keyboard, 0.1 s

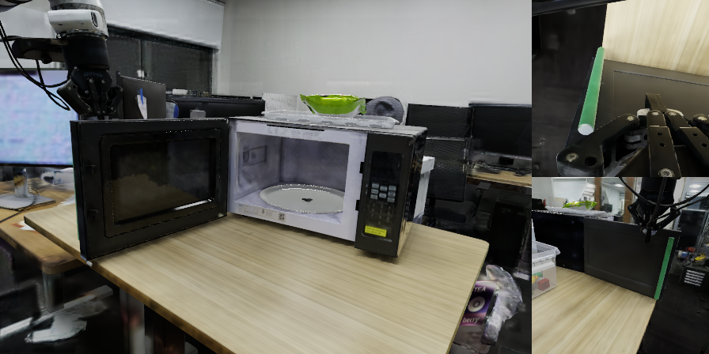R -313 83 672, 17 98 -8, 47 -1 88, 0. Camera 311, 1 23 97, 100 -5 0

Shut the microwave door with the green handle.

-
